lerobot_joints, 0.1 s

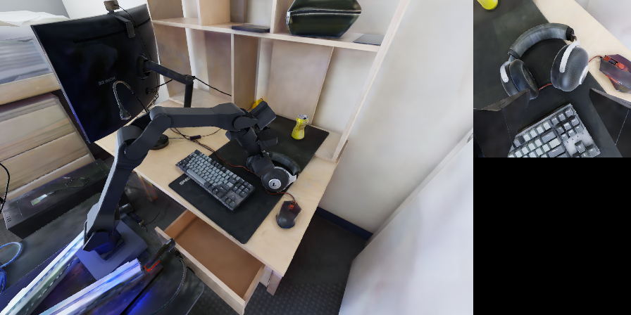R joints -28 125 111 -47 -1 13, 479 -248 151, 44 -20 -87, -62 -77 -13, 77. Camera -6 -467 618, 63 42 -65, 56 -83 0
{"j1.pos": -27.8, "j2.pos": 124.9, "j3.pos": 111.0, "j4.pos": -47.0, "j5.pos": -1.4, "j6.pos": 13.1, "grip.pos": 90}

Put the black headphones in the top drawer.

{"j1.pos": -20.9, "j2.pos": 129.4, "j3.pos": 119.7, "j4.pos": -53.0, "j5.pos": -0.4, "j6.pos": 2.9, "grip.pos": 90}
